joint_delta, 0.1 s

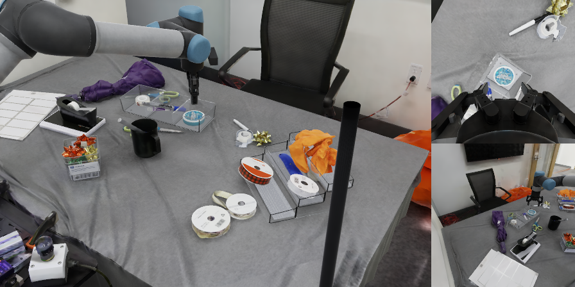R joints -195 -36 54 -108 -90 32, 823 -77 102, 0 0 -100, -73 -69 0, 81. Camera -243 -936 837, 67 48 -56, 58 -81 0

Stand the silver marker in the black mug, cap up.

R489521467589595429500
